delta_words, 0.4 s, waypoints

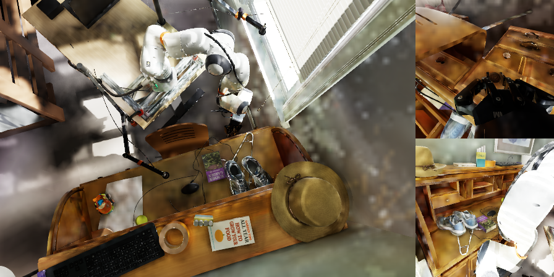R 149 1587 315, -24 72 -65, 83 50 25, 34. Camera 1642, 0 98 18, 100 0 0

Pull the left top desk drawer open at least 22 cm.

R left 27 away 89 tipaway 1 close 34
